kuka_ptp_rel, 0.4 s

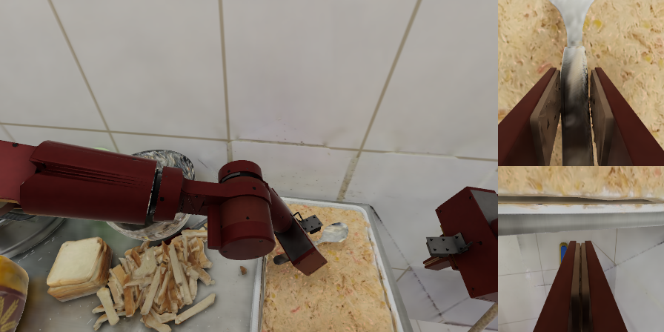R joints 72 74 -63 -102 138 41 -41, 478 -338 158, 17 7 -98, 98 -14 16, 0. L joints -44 107 25 -74 -112 39 -20, 535 -124 112, 17 -47 -87, -92 -39 3, 15. Base. Camera 271 -2 570, 75 0 -66, 0 -100 0

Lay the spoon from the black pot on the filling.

L: PTP_REL {A1 5.77, A2 2.53, A3 1.25, A4 2.66, A5 6.33, A6 -2.24, A7 1.61}
L: GRIP(0.0)
